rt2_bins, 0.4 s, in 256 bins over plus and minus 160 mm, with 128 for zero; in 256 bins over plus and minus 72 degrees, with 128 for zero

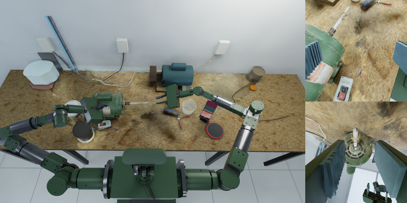R 530 -75 152, 6 84 -54, -97 -7 -22, 33. L 381 233 258, 33 -63 -70, -88 -47 0, 86. Camera -105 -18 1169, 52 -2 -85, 1 -100 2

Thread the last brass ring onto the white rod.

1 128 128 128 128 128 128 159 128 128 128 128 128 128 0
